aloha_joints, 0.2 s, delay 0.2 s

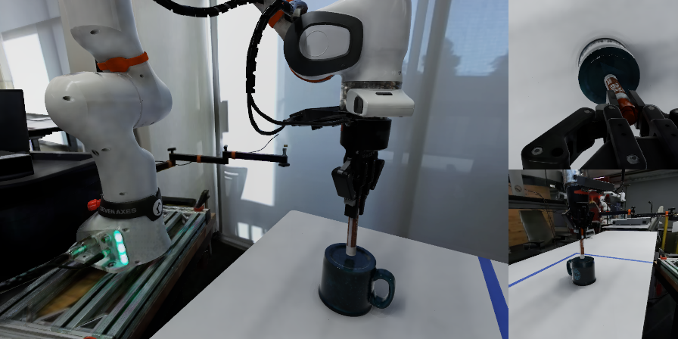R joints -11 -5 7 -143 0 138 35, 461 -30 189, -1 0 -100, 64 77 -1, 18. Camera 357 -493 399, -16 94 -30, 99 17 0
[-0.187, -0.085, 0.123, -2.491, 0.004, 2.413, 0.615, 0.20]

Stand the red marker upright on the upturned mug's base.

[-0.187, -0.080, 0.124, -2.502, 0.002, 2.430, 0.620, 0.00]
